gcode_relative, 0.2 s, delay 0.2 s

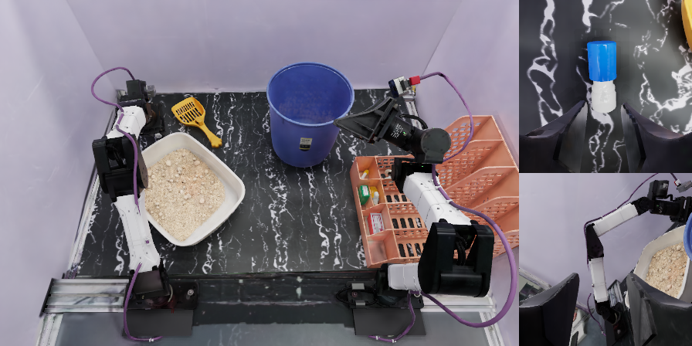R 310 -156 377, 42 87 25, 62 -8 -78, 46. L 549 395 31, 53 7 -85, 17 -99 2, 31. Camera -182 27 972, 51 1 -86, 0 -100 -1

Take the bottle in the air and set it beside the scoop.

T1 G91 G1 X0.0 Y0.0 Z0.0 A0.1 B0.0 C-0.1 S46.5
T2 G91 G1 X0.7 Y0.3 Z0.9 A-0.1 B0.0 C-0.1 S37.6
